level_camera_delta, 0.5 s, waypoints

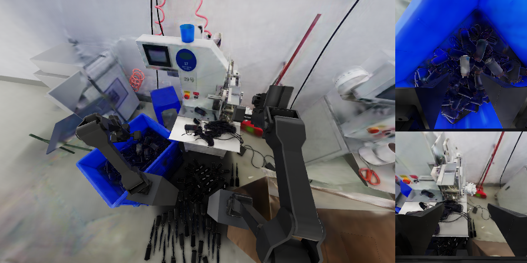R 242 385 337, 15 64 75, 98 0 -20, 86. L -499 757 410, -11 98 16, 98 8 20, 60. Camera 664, 0 84 54, 100 0 0

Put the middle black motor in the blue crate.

R500500500 L557362503495531501502
